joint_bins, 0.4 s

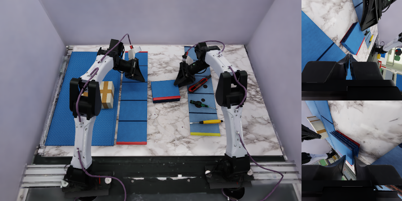R joints 5 148 129 -67 -47 4, 459 -139 48, -3 74 -67, 2 -67 -74, 26. L joints -14 142 123 -47 56 1, 469 53 89, 2 -85 -53, -48 -47 74, 0. Camera -94 40 851, 49 -3 -87, -6 -100 0

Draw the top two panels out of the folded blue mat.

128 128 128 128 128 128 83 128 128 128 128 128 128 0
